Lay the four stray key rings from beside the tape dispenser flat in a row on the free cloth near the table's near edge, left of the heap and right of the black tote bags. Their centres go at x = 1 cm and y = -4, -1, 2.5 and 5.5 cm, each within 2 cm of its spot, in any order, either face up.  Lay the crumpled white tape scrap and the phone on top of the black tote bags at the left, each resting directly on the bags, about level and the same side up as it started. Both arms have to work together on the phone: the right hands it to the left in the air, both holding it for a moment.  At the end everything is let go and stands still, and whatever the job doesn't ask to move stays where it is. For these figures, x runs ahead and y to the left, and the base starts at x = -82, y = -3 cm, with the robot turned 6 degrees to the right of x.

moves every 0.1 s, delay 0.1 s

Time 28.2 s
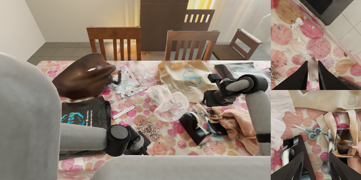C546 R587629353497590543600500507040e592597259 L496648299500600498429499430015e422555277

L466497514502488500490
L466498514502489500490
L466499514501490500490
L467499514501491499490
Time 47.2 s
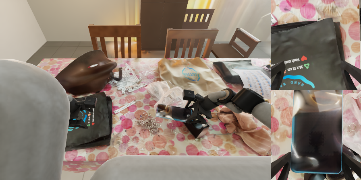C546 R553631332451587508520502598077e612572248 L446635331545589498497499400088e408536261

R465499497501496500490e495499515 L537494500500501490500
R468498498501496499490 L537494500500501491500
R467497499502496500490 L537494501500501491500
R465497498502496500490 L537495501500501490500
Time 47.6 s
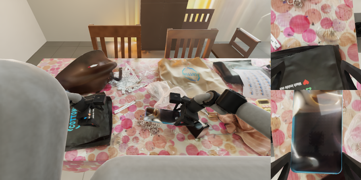C546 R539631330451587506514501599077e609574253 L461632331556583497495500400088e409539262

R467499496501496500490 L534496500500501491500
R479498499e495498512 L522497500500501494500
R484498500501498500490e496495513 L520495502500501494500
R486500501 L519496502500500495500
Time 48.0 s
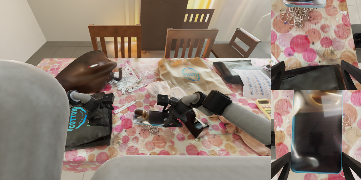C546 R529631329450587505510500600077e605576257 L470631330564577495494499400088e410542264

R484501499500498500490 L519496501500500495500
R485501498 L516496502501500495500
R493501500 L510497502501500497500
R494501500500499499490e499493509 L508497502501500498500
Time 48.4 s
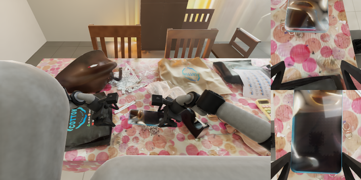C546 R523631328449586504508500600077e604576260 L476631330567574494493499400088e410544265

R493502499e499492510 L508496503501500498500
R493500499 L510496503501500497500
R493500499499499500490 L510496503500500497500
R493500499 L510497502500500497500
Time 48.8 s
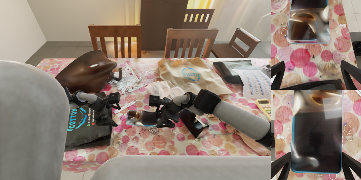C546 R521631328450587504507500600077e603576262 L479630330569572494492499400088e411545265

R492501498 L509497502
R496502497 L505498501
Re501495504 L503498501
Re501494503 L501498502
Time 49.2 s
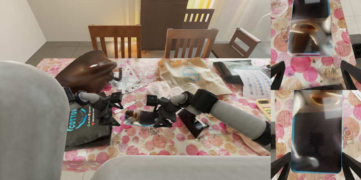C546 R518631328450586503507500600077e602576263 L481630330570571494492499400088e411546266

L501498502
R502502499 L501498502
R502502499 L501499502
R502502499 L500499501
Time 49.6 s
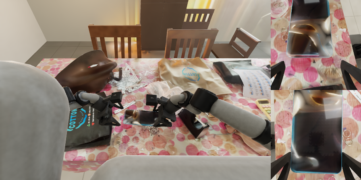C546 R518631328450586503507500600077e602575264 L481629330570571494492500400088e411546266

hold
hold
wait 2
L506501502501500499500
L513503503
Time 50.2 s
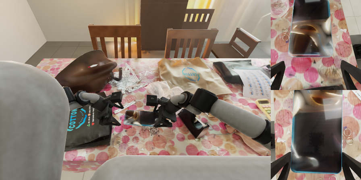C546 R519632328450587503507501600077e602575264 L482629331571570495493500400088e412547266

L517504501
L514504500
L510504498
L507503498
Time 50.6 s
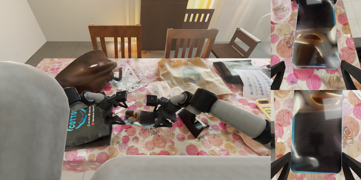C546 R519632328450587503507501600077e602575264 L487630332572569496493501400088e413549268

L507504497
L507505496
L508505496
L508504496
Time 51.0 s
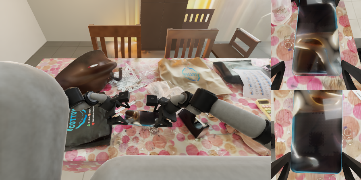C546 R519632328450587503507501600077e602575264 L490631332572569496493501400088e413550268

L506503496
L503502496500501501474
L501502497500501501474
R499499498 L499502499500501501485
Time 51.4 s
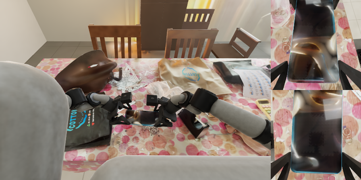C546 R519632328451587503507500600077e602575264 L492631331572569495493500400076e414551269

L499502499500501501487
L500501498500501501487
L500500499501501501487
hold
L499501499
hold
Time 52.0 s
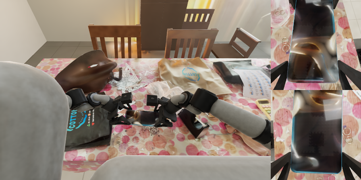C546 R519632328451587503507500600077e602575264 L492631331572570495493501400076e414551269

hold
R499499499500499500515
R499499499500499500515
R500499500500499500512
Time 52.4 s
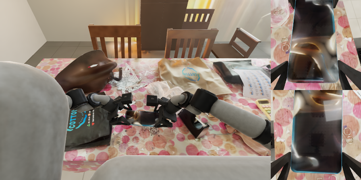C546 R519632328450587502507501600088e602575264 L491632331571571495492501400076e414551269

R501499502 L501497502
R501499502 L501497502
R501500502 L501497501
L500498501
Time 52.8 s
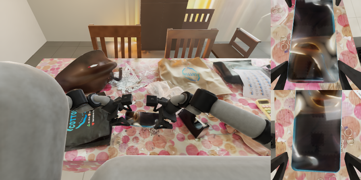C546 R519632328450587502506501600089e603575264 L491633331571571495492501400076e414551268

R507498500 L492498501
R514497500 L483499501
R520499499500499499500 L471500501499497500490
R521502498500498498500 L463501501499494501490
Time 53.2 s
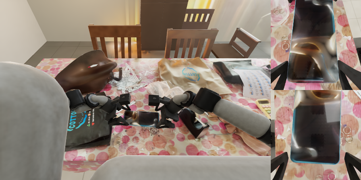C546 R523631328451587503505499600089e605572263 L487632331572570496494501400076e412549267

R518506496501493496460e510480500 L465502499499489500490
R517508498502490494460e508478504 L466503498500484500490
R517509501503489493462 L468505497500481500490
R516510503504488493483 L471504495499481500490
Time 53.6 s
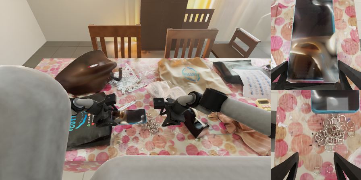C546 R528633327455590499492497600040e608566263 L472634332571570512515501401076e409544262

R514512501503487492500 L472504495499481500490
R513512501503487492500 L471504494499482500490
R511511503504486493500 L470504495500481500490
R510511502504486493500 L471504495500481500490
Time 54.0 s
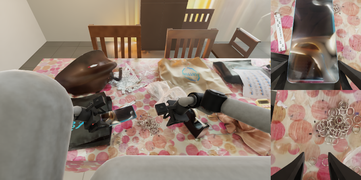C546 R534638327466594496472494596037e608564265 L460636331565570530542501409076e407540257

R509512501503486492500 L473504494499482499490
R509511502503486493500 L473503495499482499490
R509511503504487493500 L471503496500481500490
R509511502504487493500 L471503495500481500490
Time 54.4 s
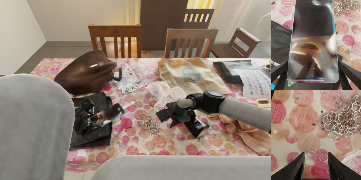C546 R538643328477597495453493588037e607563266 L448638329555570546565500424076e406536254

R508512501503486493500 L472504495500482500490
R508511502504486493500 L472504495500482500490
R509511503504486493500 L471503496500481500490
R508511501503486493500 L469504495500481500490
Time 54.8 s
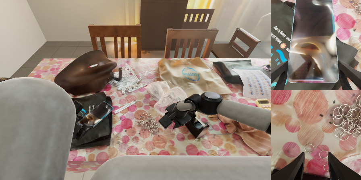C546 R541647328487599496435495576037e606563268 L437640328541569559583499444076e406535252

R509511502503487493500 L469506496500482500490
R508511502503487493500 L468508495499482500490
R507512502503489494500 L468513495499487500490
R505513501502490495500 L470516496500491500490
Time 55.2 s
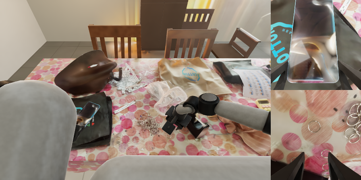C546 R546653329498600499422499562037e604564270 L422644326524570567594499467076e406537251

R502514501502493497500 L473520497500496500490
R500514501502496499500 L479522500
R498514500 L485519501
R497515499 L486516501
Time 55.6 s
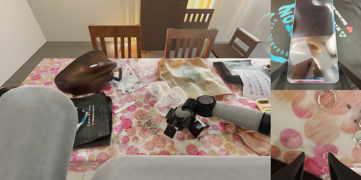C546 R547657330501600501419501558037e603565270 L413652325521571567595499470076e406542251

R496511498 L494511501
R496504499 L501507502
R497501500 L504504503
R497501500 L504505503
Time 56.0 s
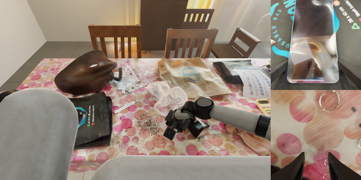C546 R547659329501600500419501558037e602567270 L411656325522570568596499471076e406546252

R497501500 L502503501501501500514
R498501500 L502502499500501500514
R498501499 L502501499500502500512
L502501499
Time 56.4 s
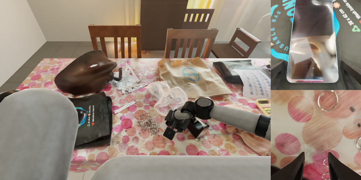C546 R546659329501600501418500558037e602567270 L411656326522569569596499471088e406547252

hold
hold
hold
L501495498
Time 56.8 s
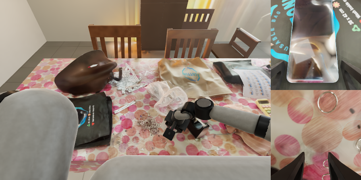C546 R546660329500600501418500558037e602567270 L411656326522569569595499470088e406547252

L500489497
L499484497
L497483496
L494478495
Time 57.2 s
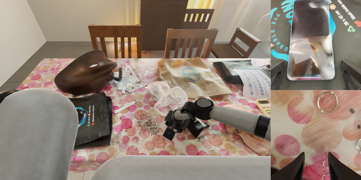C546 R546660329500600501418500558037e602567270 L411651324523569568595499469088e406542251

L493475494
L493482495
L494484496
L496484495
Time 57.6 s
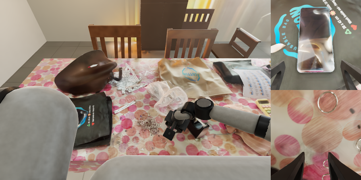C546 R546660329500600501418500558037e602567270 L409645322523570568595500469088e405535250

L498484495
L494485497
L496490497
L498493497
